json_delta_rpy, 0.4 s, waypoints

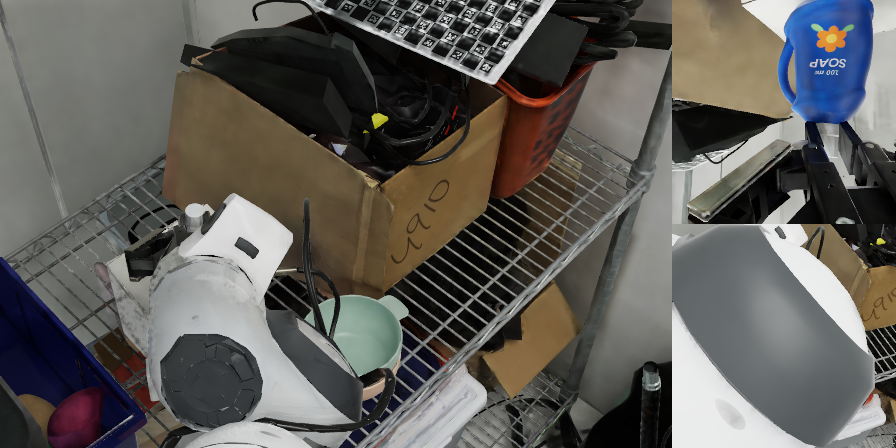R 752 -83 277, 75 -43 -51, 50 87 -1, 20. Camera 169 237 1030, 49 -43 -76, -66 -76 0

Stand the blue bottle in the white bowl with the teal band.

{"arm": {"position": {"x": -76.0, "y": 20.1, "z": -33.8}, "rotation": {"roll": 1.4, "pitch": 2.9, "yaw": -5.9}, "grip": 0.00}}
